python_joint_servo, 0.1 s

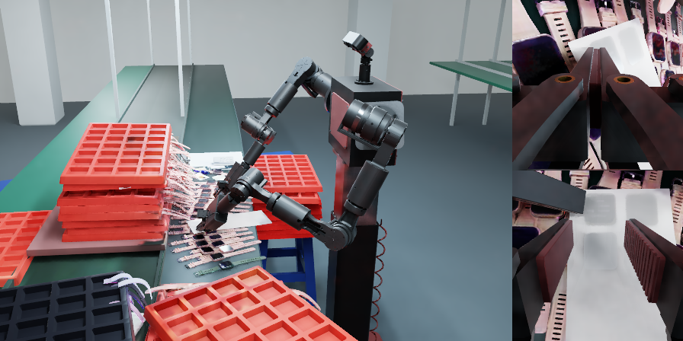R joints -40 98 54 -84 2 88 53, 500 75 60, 59 18 -79, 28 -96 0, 41. L joints 61 93 -85 -90 -37 65 -32, 540 118 33, 36 -67 -65, -19 -73 66, 0. Camera 510 1776 855, -10 -93 -34, -99 10 0
right.servo_j([-0.702, 1.712, 0.937, -1.461, 0.034, 1.541, 0.918])
right.gripper.move(0.041)
left.servo_j([1.072, 1.627, -1.486, -1.569, -0.647, 1.130, -0.551])
left.gripper.move(0.000)

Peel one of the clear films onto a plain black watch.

right.servo_j([-0.705, 1.713, 0.932, -1.459, 0.031, 1.540, 0.922])
right.gripper.move(0.042)
